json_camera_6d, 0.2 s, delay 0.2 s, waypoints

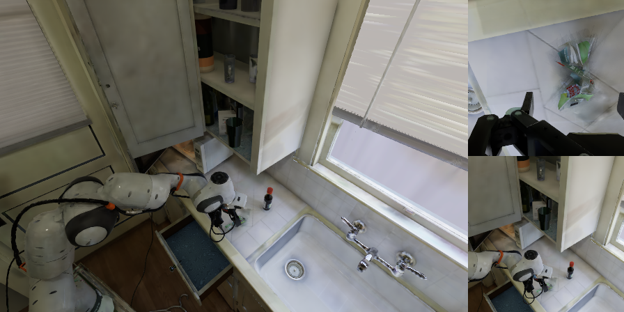R -6 314 1088, 14 67 72, -48 -59 65, 88. Camera 1074, 0 -75 -66
{"arm": {"position": [-0.006, 0.314, 1.088], "rotation": [-0.863, 0.444, -0.242, -0.484, -0.590, 0.646], "gripper": 0.088}}

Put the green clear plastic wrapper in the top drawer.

{"arm": {"position": [-0.007, 0.311, 1.093], "rotation": [-0.862, 0.444, -0.245, -0.488, -0.595, 0.639], "gripper": 0.088}}
